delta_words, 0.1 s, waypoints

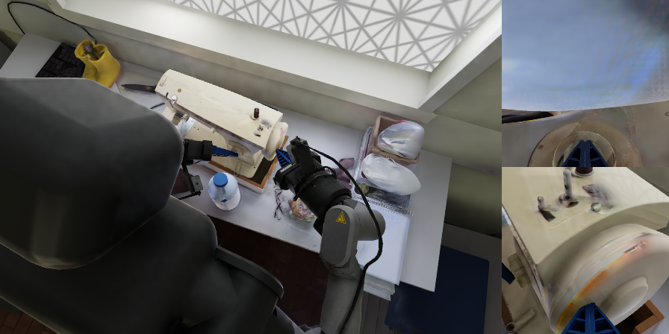R 75 717 264, -47 51 72, 84 -1 55, 0. L -49 788 286, 93 38 2, -37 91 18, 0. Camera 962, 0 95 30, 100 0 0

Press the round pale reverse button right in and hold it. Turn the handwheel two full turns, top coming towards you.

R left 10 down 30 near 10 ccw 1 tipleft 1 L up 1 away 4 ccw 1
